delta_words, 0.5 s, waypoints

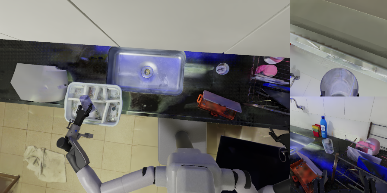R 545 1055 -173, -38 26 89, 92 0 39, 70. L -507 1152 -79, 27 42 86, -92 39 10, 65. Camera 1442, -12 99 -2, 99 12 0

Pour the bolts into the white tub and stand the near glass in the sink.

L right 1 near 8 tipaway 5 cw 2 tipleft 4 close 42
